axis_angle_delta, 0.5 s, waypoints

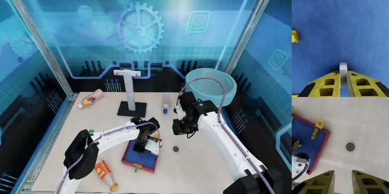R 310 -208 202, 22 14 -97, 21 -97 -10, 19. L 286 -24 43, 2 -1 -100, -96 26 -2, 8. Camera -42 -63 807, 69 3 -72, 2 -100 -1

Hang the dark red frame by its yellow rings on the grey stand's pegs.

right position: 0.0 -0.1 0.0; rotation: -0.04 -0.53 -0.85 0.8; gripper: 2.0
left position: -2.0 -1.0 7.0; rotation: -0.85 -0.29 -0.44 24.0; gripper: 0.0
